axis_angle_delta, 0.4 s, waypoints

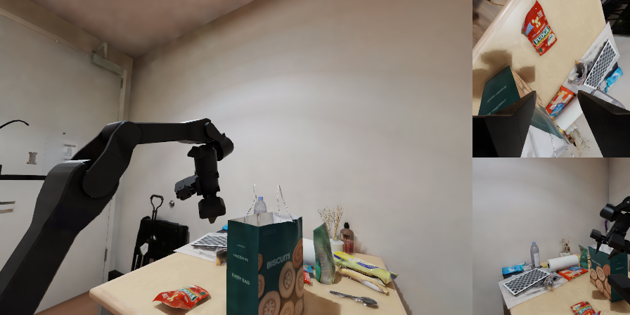R 454 -25 280, 46 14 -88, 70 55 45, 54. Camera -38 -298 387, 92 37 10, 37 -93 3

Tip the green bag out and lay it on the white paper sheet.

position: -3.1 -8.2 0.9; rotation: 0.53 0.14 -0.84 50.8; gripper: 4.7
